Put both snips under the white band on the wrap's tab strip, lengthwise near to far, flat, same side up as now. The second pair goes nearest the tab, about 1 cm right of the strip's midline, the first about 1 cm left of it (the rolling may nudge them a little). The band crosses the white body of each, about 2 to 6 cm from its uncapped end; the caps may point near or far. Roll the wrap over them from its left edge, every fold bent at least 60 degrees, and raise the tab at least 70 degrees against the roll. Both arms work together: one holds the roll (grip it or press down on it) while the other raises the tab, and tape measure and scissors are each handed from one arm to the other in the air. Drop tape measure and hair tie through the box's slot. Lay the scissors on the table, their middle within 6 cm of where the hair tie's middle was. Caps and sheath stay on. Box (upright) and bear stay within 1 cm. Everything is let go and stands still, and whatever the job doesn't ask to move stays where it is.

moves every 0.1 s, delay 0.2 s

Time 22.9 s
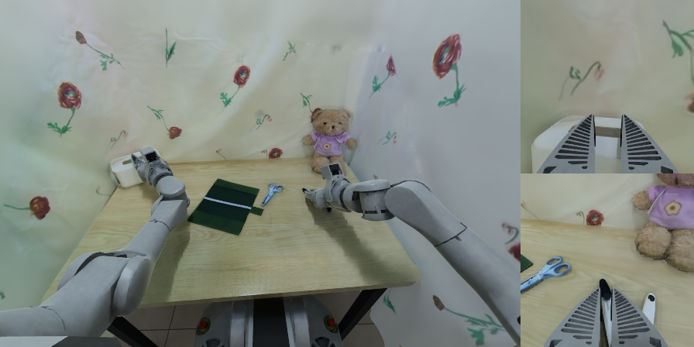C539 R543641393480565573596499527017e593592259 L373617426433504574574500567045e426583285 E500539

R502499501
R502499501500500499506
hold
hold
hold
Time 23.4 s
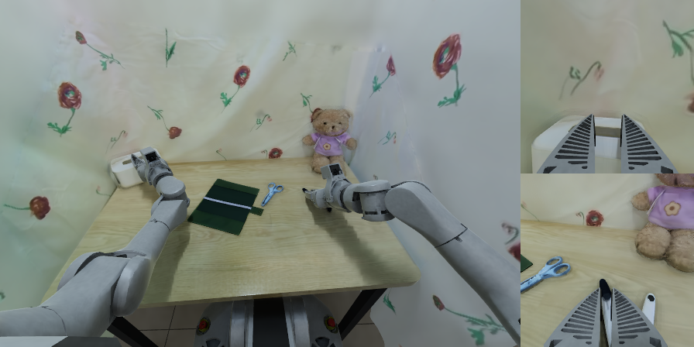C539 R543641394480565573596499527017e593592258 L373617426433504574574500567045e426583285 E500539

hold
R495499499500508500500
R490498496500515500500
R479499493500517502500
R477502494499517503500
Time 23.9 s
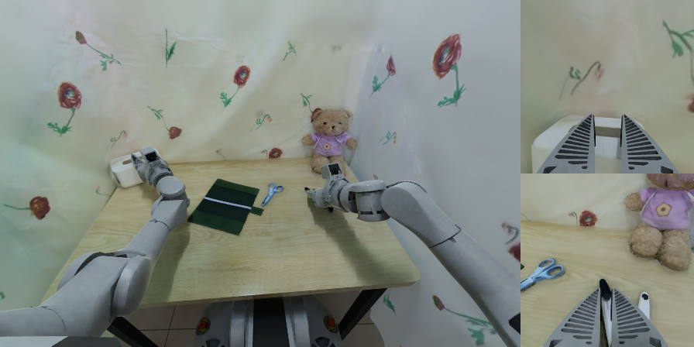C539 R545640394488565575598496519017e587594258 L373617426433504574574500567045e426583285 E500539

R479501497500517503500
R480501499500518502500e430505495
R485500500500510502514e446502495
R485504496499502503514
R495504498499500501509
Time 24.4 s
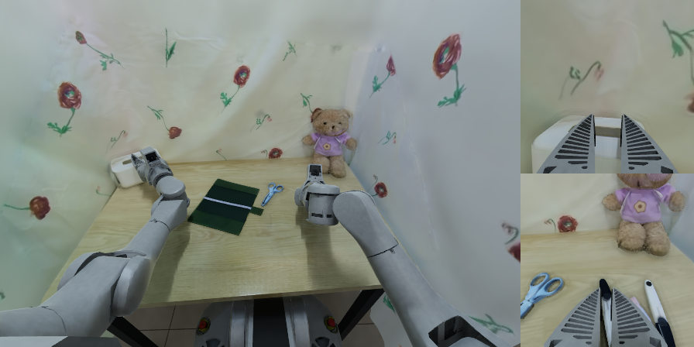C539 R539640393511564576599497488019e561600256 L373617426433504574574500567045e426583285 E500539

R497502499
R499489496500499501500
R501475493500498501500
R510480486500491501511e506502490
R519490480501485501511e532504481
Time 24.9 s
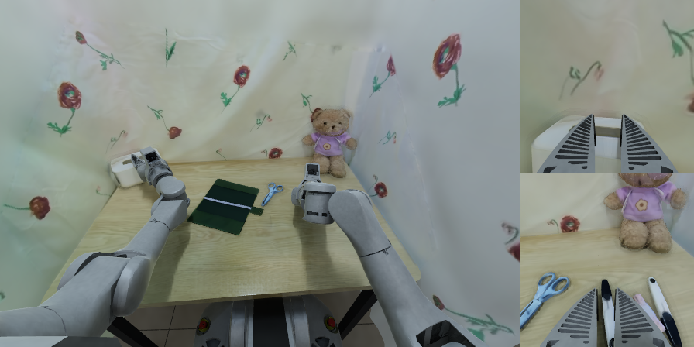C539 R538637391511565575599498488029e557600254 L373617426433504574574500567045e426583285 E500539

R516499481500490499506
R515501483499491499500
R514500484500489501500
R517501485500489499500e557492486
R509502489500493499500e545491491
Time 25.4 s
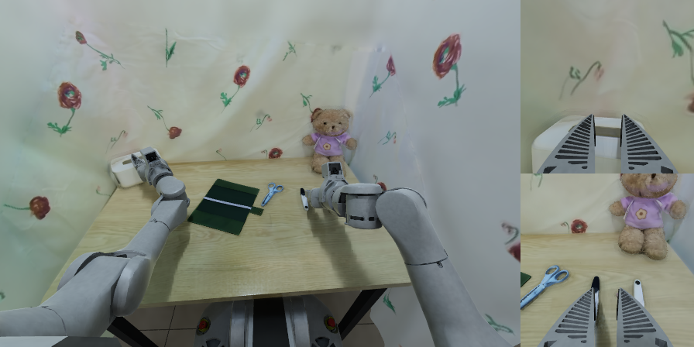C539 R546632385496564576600499506039e568600249 L373617426433504574574500567045e426583285 E500539

R512499493501495499500
R509499493500494500500
R507500492500495500500
R504500494500496500500
R503500495500497501500e522490494
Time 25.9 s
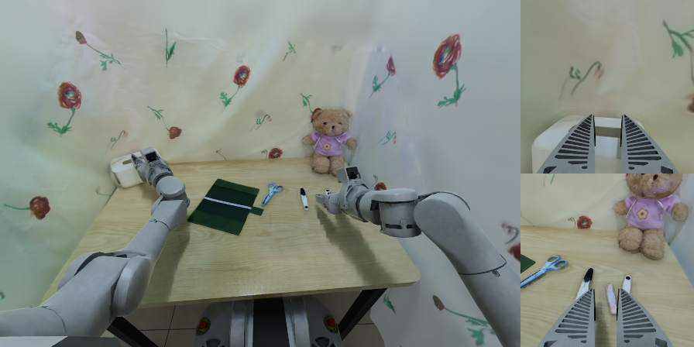C539 R552632380487564576598498518039e588596245 L373617426433504574574500567045e426583285 E500539

R503499496500497501500e522489495
R506501496500497500500
R504501495
R503501496500498500500
R500500497
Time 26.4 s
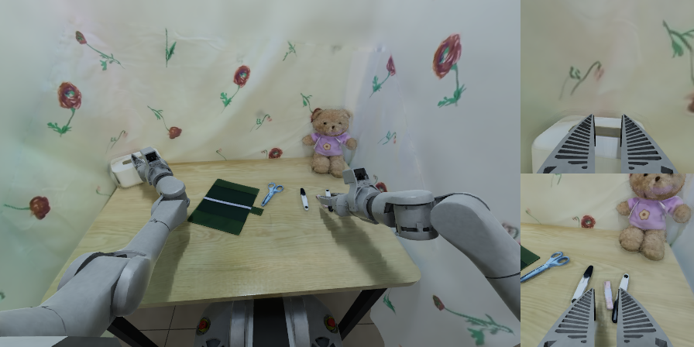C539 R555632378483564575597498523039e596592242 L373617426433504574574500567045e426583285 E500539

hold
hold
hold
hold
hold
hold
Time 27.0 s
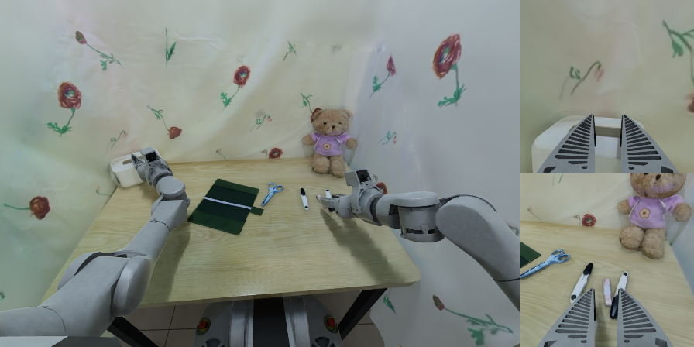C539 R555632377482564575597498525039e598591241 L373617426433504574574500567045e426583285 E500539

hold
R496504511501498501500
R492508521502496501500
R492510523502497500500
R494508520502498500500
R496506514
R499508507
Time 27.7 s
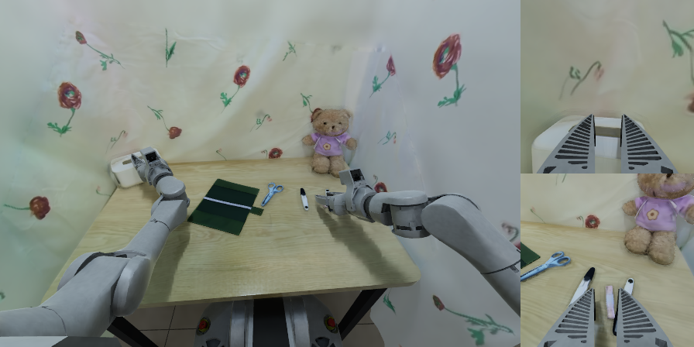C539 R552635384478562575596499529039e599591245 L373617426433504574574500567045e426583285 E500539

R499510503
R498511501
R499508501
R499506500
R499506500
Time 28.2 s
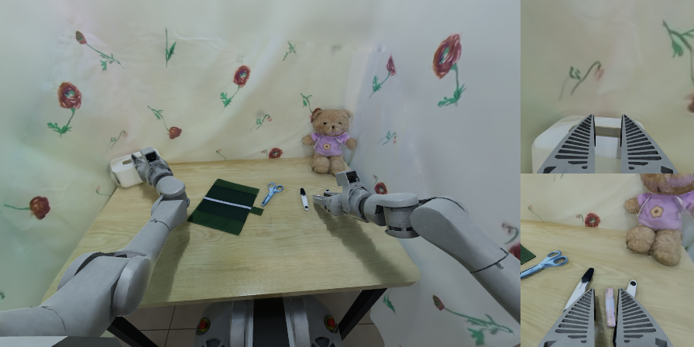C539 R551639386478561576596498530039e598591246 L373617426433504574574500567045e426583285 E500539

R498505500500499500478
R499504499500499500478
R500503499500500500492
R500503498
R499503499
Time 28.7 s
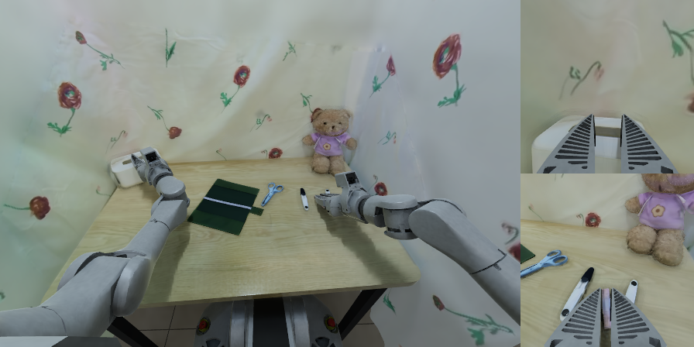C539 R551640387477561576595498530015e599591246 L373617426433504574574500567045e426583285 E500539

R499502499
R499502499
R501501498
R501501495
R501500494
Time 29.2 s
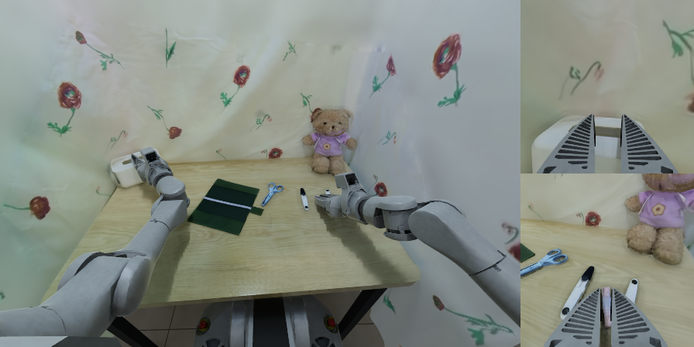C539 R551641386477561576595498530016e599591245 L373617426433504574574500567045e426583285 E500539

R501499495
R501499497500500500484
R501499499500500500484
R501499499500500500489
R500499499500500501489
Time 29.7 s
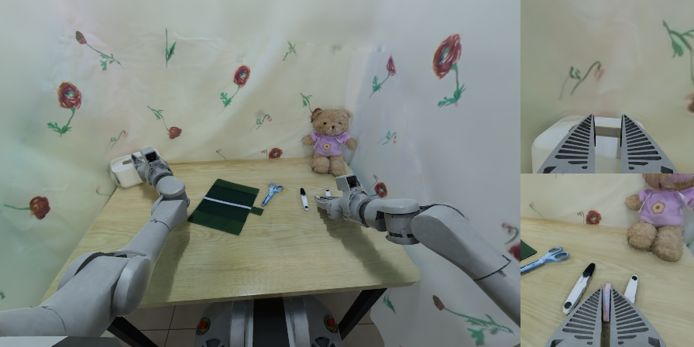C539 R551641385477561576595498530012e599591243 L373617426433504574574500567045e426583285 E500539

R500499500500500501489
hold
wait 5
R493487500 L505498494
R486474500 L510497488
R482466501 L513497484
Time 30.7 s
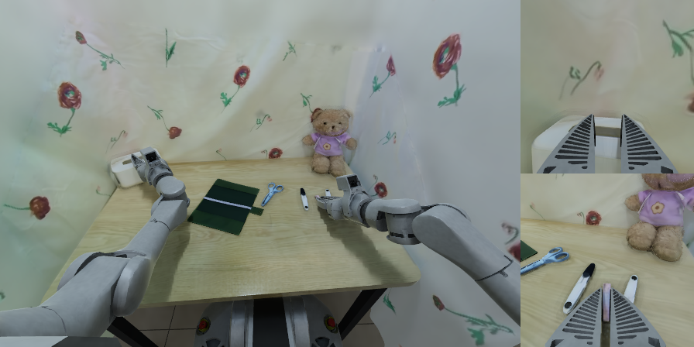C539 R551640384477561576595499530012e599591244 L373617426433504574574500567045e426584284 E500539

R489478501 L509499490
R483482503501498500490 L511498490500503501500
R475481503 L515495486500506502500
R468477503502497500490 L517495483499508502500
R465480505503496501490 L518496483499510503540
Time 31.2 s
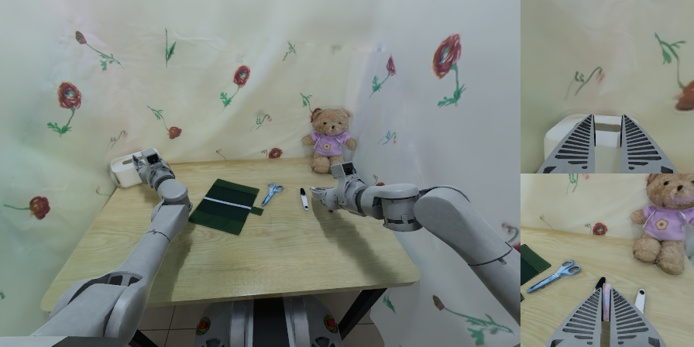C539 R544629384476561576595499531012e595592249 L378615420434503575575500566045e426589274 E500539

R464485505502496501490 L520496483499512503540
R464487505502496501490 L520496483499513503522
R477490504502497501490e498499510 L512498489499507502505
R479491504502497501490e500498509 L511498489499507502500
R473490505503497501490 L518495488500511502500
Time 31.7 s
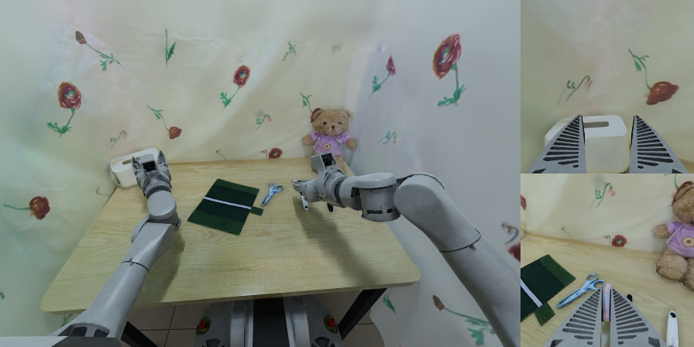C539 R527621386470558576593500537012e589595256 L388612413449502586586504551085e419593256 E500539

R466488506503496501490 L519496484500512503500
R480491506502498500490 L511498489500507502500
R480490507503497500490 L513497491500508502500
R471492505504495501490 L521495490500511503500
R465488506504494502490 L523495486499512503500
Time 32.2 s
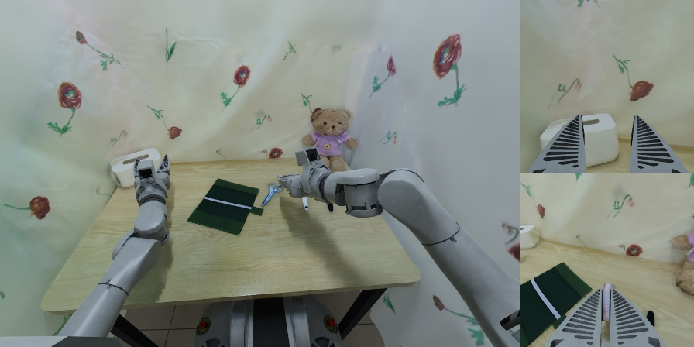C539 R514617387464555576591501542012e586595260 L396611408464501593593508536085e413592246 E500539

R480491505503497501490 L513497491500508502500
R479490506504496501490 L515499492500508502500e495497487
R470491505504493502490 L522498490500511502500e493495485
R466489506505492503490 L526496487500512503500
R481492506504495501490 L515497492500507502500
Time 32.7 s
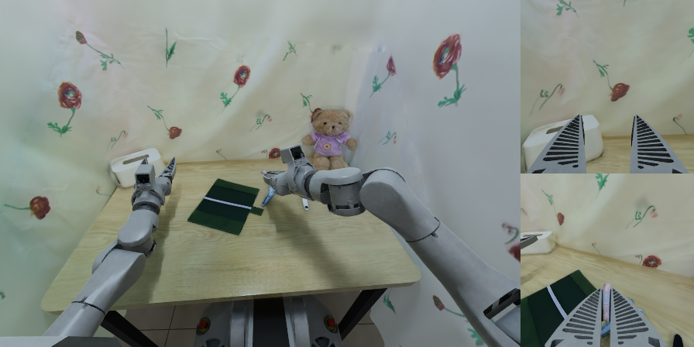C539 R500614388456549575586501551012e584594264 L406610404481501598597512519085e408590238 E500539

R481492505504495501490 L516498493500508502500
R472490505505493502490 L523496491500511502500
R466489505506491503490 L526496488500512503500
R480492505504495501490 L516497492500508502500
R480492505504495501490 L516497493500508502500
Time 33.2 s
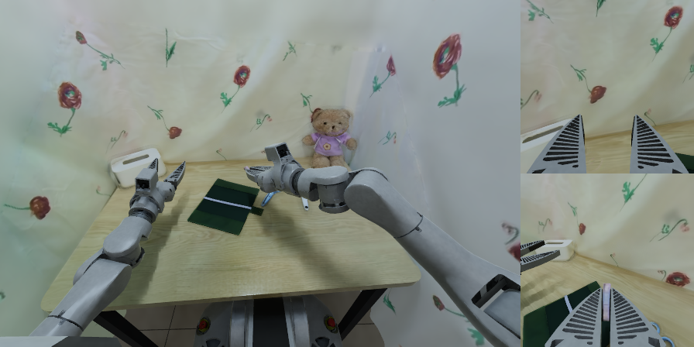C539 R485610389444542571579501561012e584593268 L417609399499501600599517501085e403586233 E500539

R470490505506492502490 L523496491500511502500
R465488506506491503490 L527496488500512503500
R480491505504495502490 L516496493500507502500
R493495503 L519496492500509502500
R498499501 L529496488500514503500
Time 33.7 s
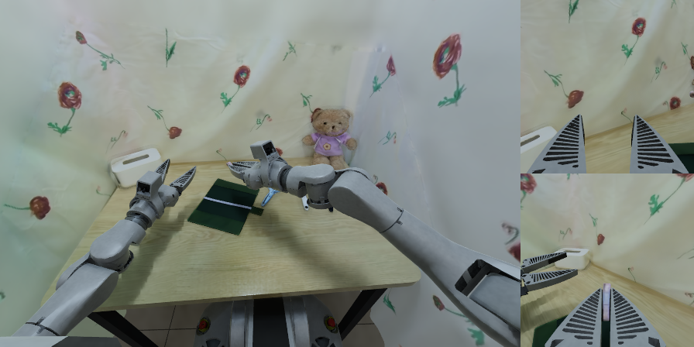C539 R472606391434534567571500571012e582592272 L428609395516503599596521484085e398582231 E500539

L524496489500512503500
L523497489500512503500e495494501
L530497487500515503500e494494503
L524497490500511503500
L524495491500511503500
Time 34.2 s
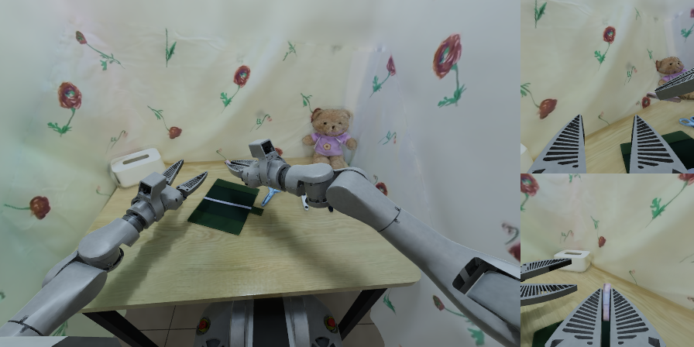C539 R471605391433533567570499571012e582592273 L442608390537505593589525462085e394578231 E500539

L529496489500513502500
L525495490501512502500
L513496495501507502500
L511496497500505501500
L514497495500506501500
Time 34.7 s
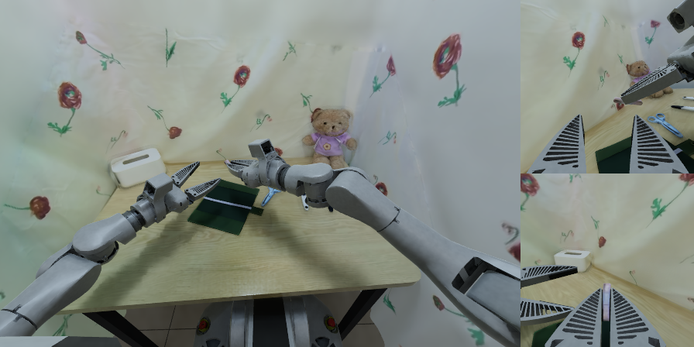C539 R471605391433533567570499571012e582592273 L454608385555508583579529445085e391575234 E500539

L514497495500506501500
L511497497500505501500
L509497497500504501500
L507497498501503501500
L507498498501503500500
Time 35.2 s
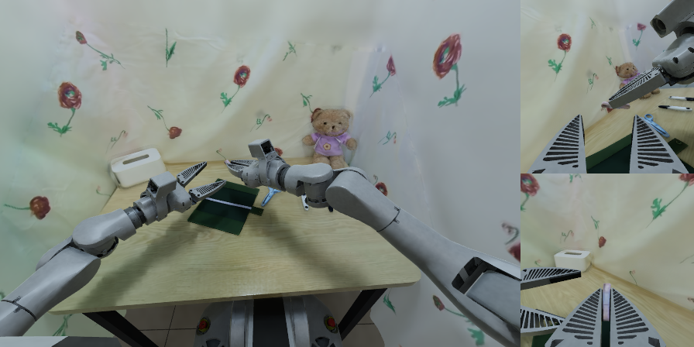C539 R471605391433533567570499571012e582592273 L459607382562510578573530438085e390573237 E500539

L506498498500503500500
L506497498500503500500
L506497498500503501500
L504498499
L503498500
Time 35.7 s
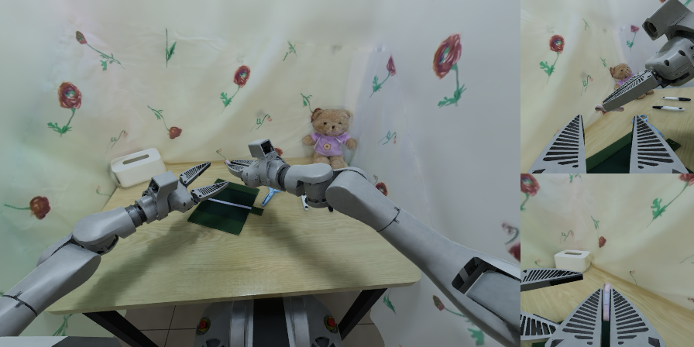C539 R471605391433533567570499571012e582592273 L462607381566511575569531435085e390573238 E500539

L503498500
L502498500
L502498500
L502498500
L502499500
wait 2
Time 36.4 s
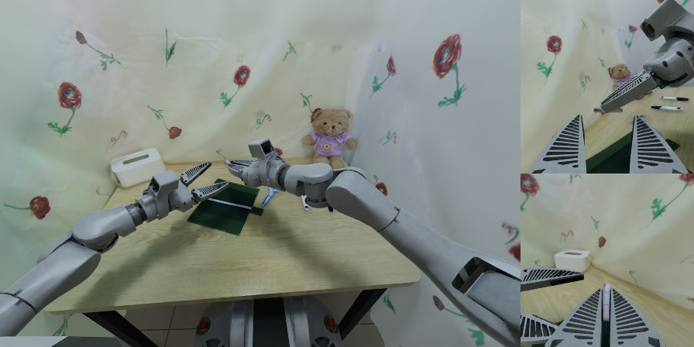C539 R471605391433533567570499571012e582592273 L463607381566511574569531434085e390573239 E500539

hold
L507501508
L513502515
L511500517
L508499515
L506501512
L504501511
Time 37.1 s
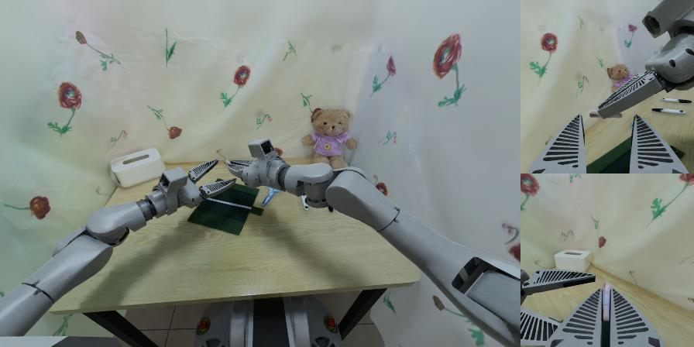C539 R471605391433533567570499571012e582592273 L468607385567511574568531434085e391575243 E500539

L503501509
L503501507
L501501505
L500502505
L501503505
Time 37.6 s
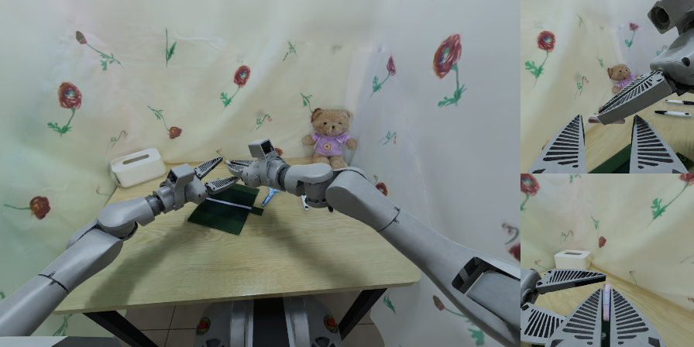C539 R471605391433533567570499571012e582592273 L471607389567510574568531434085e393576247 E500539

L502502505
L502502505
L500502504501500500465
L499501503501500500465
L499500501500500501484
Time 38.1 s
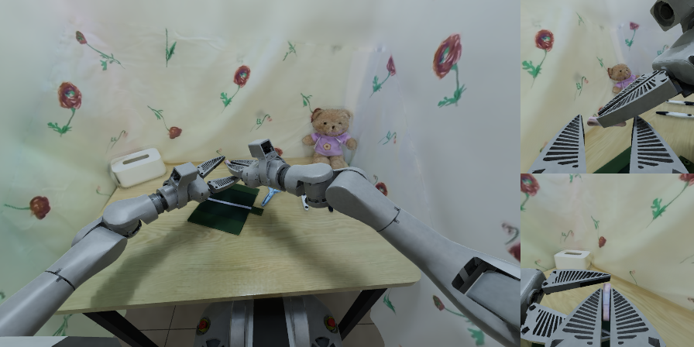C539 R471605391433533567570499571012e582592273 L472608391567510574568531434076e394577248 E500539

L499500500500500501487
L499500500500500500487
L499500500501500500487
hold
hold
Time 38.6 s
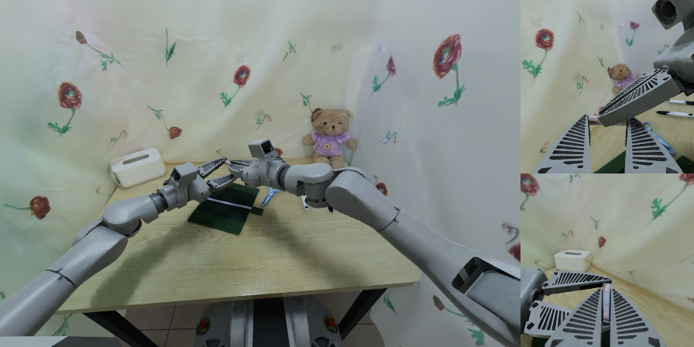C539 R471605391433533567570499571012e582592273 L472608391567510574568531434064e394577249 E500539

hold
hold
R500500500500500500521
R500500500500500500521
R500500500500500500517
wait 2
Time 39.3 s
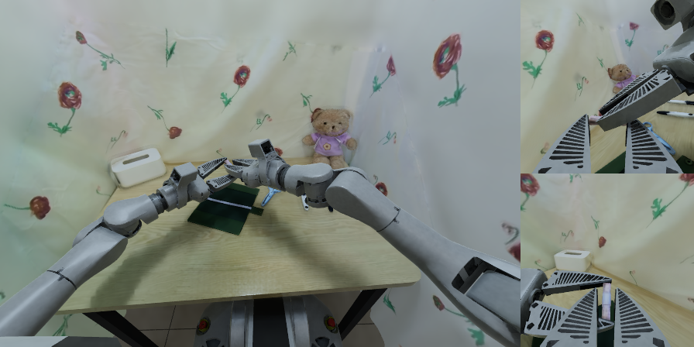C539 R471605391433533567570499571030e582592273 L472608391567510574568531434064e394577249 E500539

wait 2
R512497490499502500500
R523495481499504499500
R527499476498505499500
R524511481496511499520
R522520488494517498520
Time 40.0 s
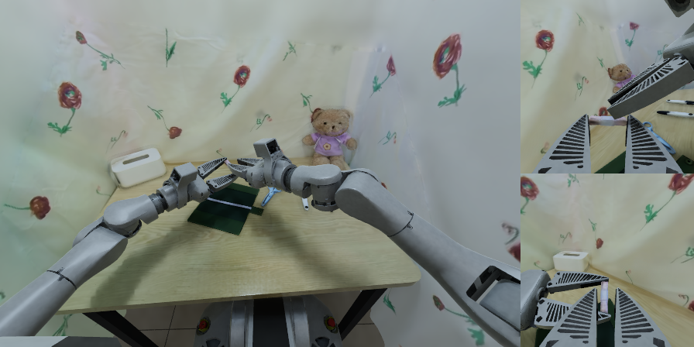C539 R476602387436533569573499568031e584593269 L472608391567510574568531434064e394577248 E500539

R514520490494515499510 L487499493500496499490
R510516493496513500500 L474498486500492498490
R510516495496512500500 L471501479499491497490
R504511496497507500500 L484504484498495498490
R505511497497508499500e477506488 L482505492498493498490
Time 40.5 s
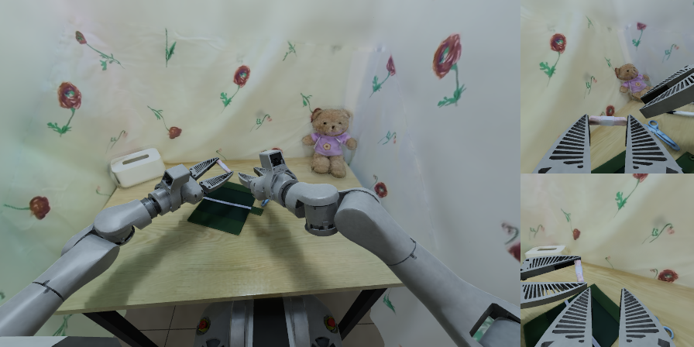C539 R486609384456539581588501548049e578598258 L464606389561508579574531440064e393577242 E500539

R511515497496512499500 L469501500499488497490
R509516495496512500500 L471504498499488496490
R509517495496513499500 L472506502499488496490
R511518496495514499500 L469505508499487496490
R509515496496512499500 L473504509499489497490
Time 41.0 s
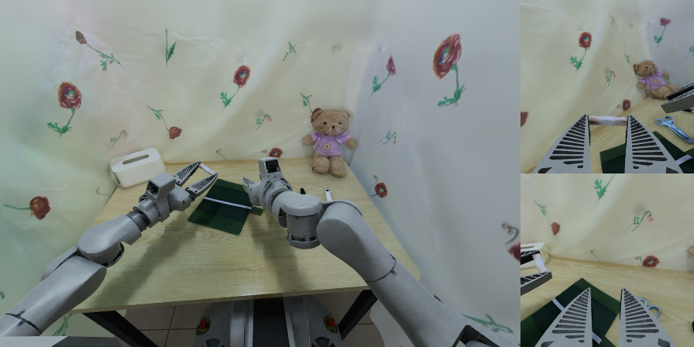C539 R491614383472544586595502530049e565601251 L451607387546506588584527454064e393576232 E500539

R509515496496512499500e458498480 L473504509499489497490e512511492
R511517496496514499500e451495477 L469503511500487496490e514513493
R507519493495512501500 L474504509500488496490
R508517494495512500500 L473504510499488497490
R511516496495514500500e458487487 L469504512499487496490
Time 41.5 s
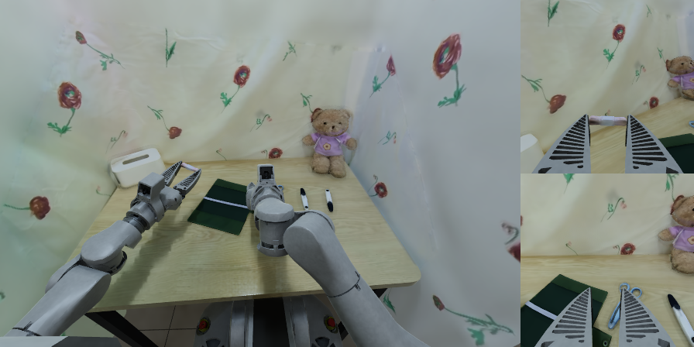C539 R497621382494549587600501506049e547600243 L435608391526504596594521474064e398581228 E500539

R508514496496512500500e459485486 L473501511500489497490
R506516494496512501500 L471502511500488497490
R511517496496514500500 L467502512500487497490
R511515497496513500500e470484499 L472502511500489497490
R505507499498507500500e480489498 L472502511500488497490
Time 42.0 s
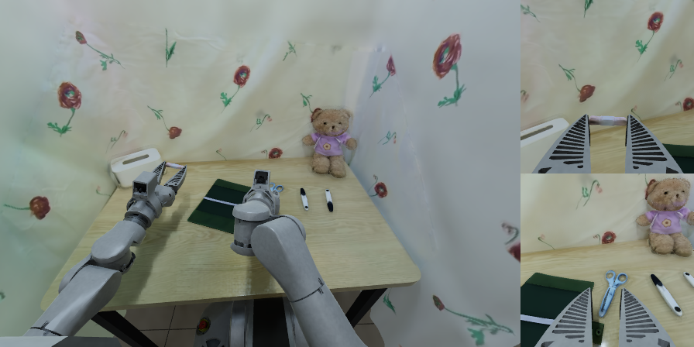C539 R503628380514555582599500484049e531595239 L419610396504504600599516495064e403585229 E500539

R498504498 L468503513500486496490
R500503499 L474503511500489496490
R501502499 L474503512499489497490
R501502499 L469503514499487497490
R501502499 L474502513500489497490e517511517
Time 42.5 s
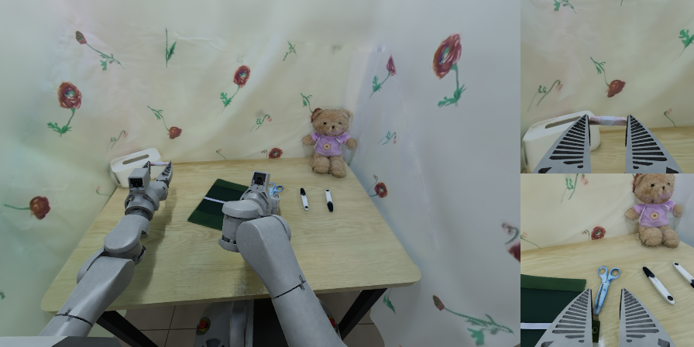C539 R504630380521557580597499475049e524591238 L403612401483504598598510517064e409590234 E500539

L476504515500489497490e518510521
L471506517500487496490
L476503517500489496490
L479504520500490497490
L477507523500489497490
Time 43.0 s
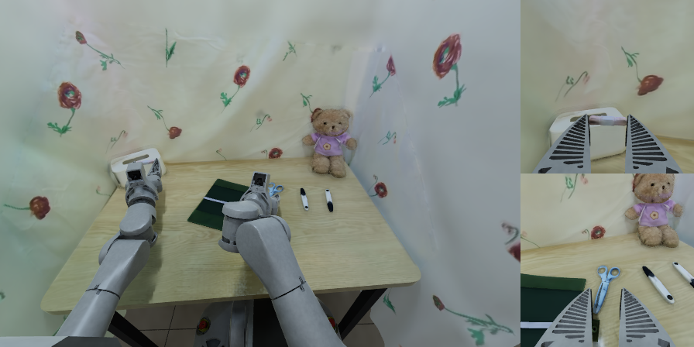C539 R504631379521557580597499475049e524591238 L388614407462506592592505538064e416594244 E500539

L482504520501491497490
L484501520501492498490
L484502520500493498490
L487501520501494498490
L492499513501496499490
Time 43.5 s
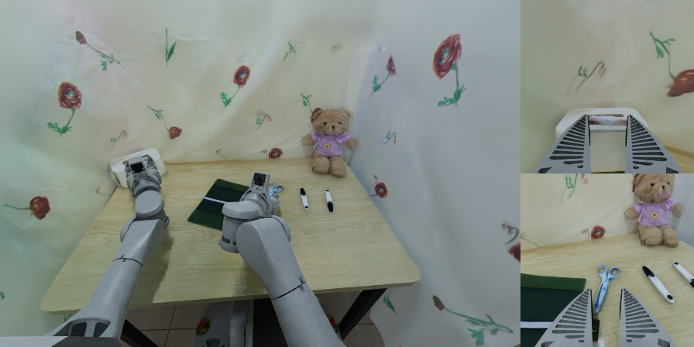C539 R504631379521557580597499475049e524591238 L376618415447509584584502554064e420594259 E500539

L494498511
L494498511
L494498511
L496497507
L497497506
